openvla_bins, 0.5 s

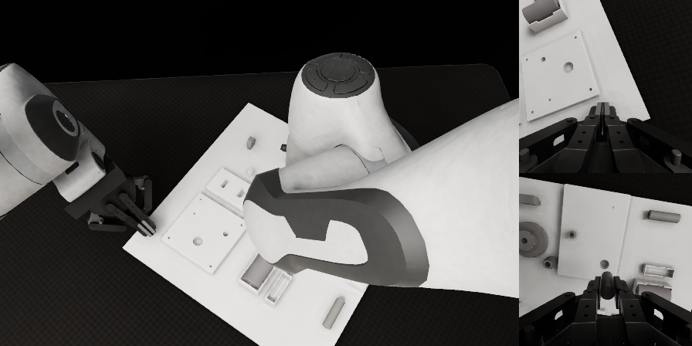R 80 70 724, 2 50 87, -42 79 -45, 15. L -196 91 802, 47 65 59, -77 63 -8, 1. Camera 771, 0 -50 -87

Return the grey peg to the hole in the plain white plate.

133 129 129 129 129 127 0 128 128 128 128 128 128 0
